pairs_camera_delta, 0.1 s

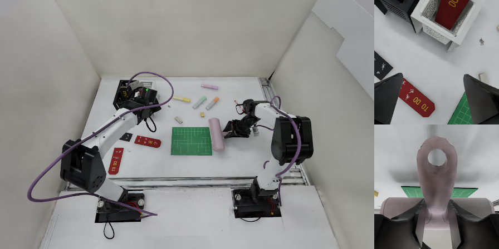R 209 51 902, -34 52 78, 7 85 -53, 29. L -210 -70 841, -32 -25 91, 87 -45 18, 88. Camera 852, 0 -52 -85

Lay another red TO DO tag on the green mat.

R: position x=+0 y=+0 z=+0 rotation rx=+0.1 ry=+0.0 rz=+0.0 grip=-29 | L: position x=-11 y=+50 z=+4 rotation rx=-4.8 ry=-8.0 rz=-16.3 grip=+1
